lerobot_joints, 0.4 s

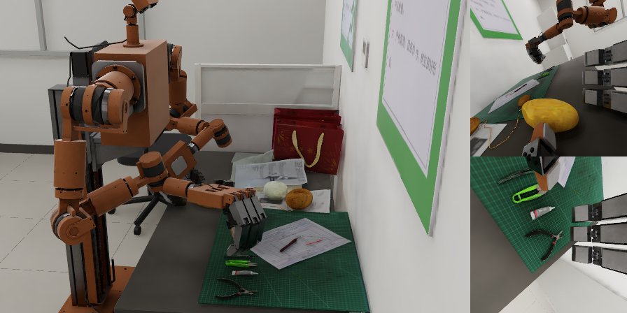R joints 88 -76 -123 -116 -77 67 63, 383 -377 105, 0 -1 -100, -14 99 -1, 54, tips -134 -49 134, -154 -111 132, -132 -141 130, -108 -166 117. L joints -82 -62 -64 114 -82 -99 0, 177 100 44, 84 -53 -11, -48 -83 28, 83, tips -131 52 136, -174 144 127, -150 173 125, -124 198 113. Camera 517 -1776 866, -10 93 -34, 99 10 0
{"right_j1.pos": 88.0, "right_j2.pos": -75.8, "right_j3.pos": -122.7, "right_j4.pos": -116.2, "right_j5.pos": -77.5, "right_j6.pos": 67.2, "right_j7.pos": 63.4, "right_grip.pos": 48, "right_thumb_x.pos": -133.8, "right_thumb_y.pos": -48.8, "right_thumb_z.pos": 134.5, "right_index_x.pos": -153.9, "right_index_y.pos": -111.2, "right_index_z.pos": 131.7, "right_middle_x.pos": -132.0, "right_middle_y.pos": -140.6, "right_middle_z.pos": 130.2, "right_ring_x.pos": -108.0, "right_ring_y.pos": -165.5, "right_ring_z.pos": 117.3, "left_j1.pos": -81.9, "left_j2.pos": -61.6, "left_j3.pos": -64.2, "left_j4.pos": 113.6, "left_j5.pos": -82.1, "left_j6.pos": -99.2, "left_j7.pos": 0.3, "left_grip.pos": 69, "left_thumb_x.pos": -131.2, "left_thumb_y.pos": 51.5, "left_thumb_z.pos": 135.6, "left_index_x.pos": -174.5, "left_index_y.pos": 143.7, "left_index_z.pos": 127.2, "left_middle_x.pos": -150.4, "left_middle_y.pos": 172.6, "left_middle_z.pos": 124.7, "left_ring_x.pos": -124.2, "left_ring_y.pos": 197.7, "left_ring_z.pos": 113.0}

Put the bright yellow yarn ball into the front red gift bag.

{"right_j1.pos": 88.0, "right_j2.pos": -75.8, "right_j3.pos": -122.7, "right_j4.pos": -116.2, "right_j5.pos": -77.5, "right_j6.pos": 67.2, "right_j7.pos": 63.4, "right_grip.pos": 47, "right_thumb_x.pos": -134.2, "right_thumb_y.pos": -48.5, "right_thumb_z.pos": 134.6, "right_index_x.pos": -153.1, "right_index_y.pos": -110.7, "right_index_z.pos": 131.8, "right_middle_x.pos": -131.6, "right_middle_y.pos": -140.3, "right_middle_z.pos": 130.3, "right_ring_x.pos": -107.3, "right_ring_y.pos": -164.9, "right_ring_z.pos": 117.4, "left_j1.pos": -79.5, "left_j2.pos": -61.5, "left_j3.pos": -65.6, "left_j4.pos": 114.9, "left_j5.pos": -81.4, "left_j6.pos": -96.2, "left_j7.pos": -0.9, "left_grip.pos": 63, "left_thumb_x.pos": -131.5, "left_thumb_y.pos": 52.8, "left_thumb_z.pos": 134.7, "left_index_x.pos": -167.9, "left_index_y.pos": 137.9, "left_index_z.pos": 128.4, "left_middle_x.pos": -144.1, "left_middle_y.pos": 166.7, "left_middle_z.pos": 126.5, "left_ring_x.pos": -118.5, "left_ring_y.pos": 192.1, "left_ring_z.pos": 114.9}
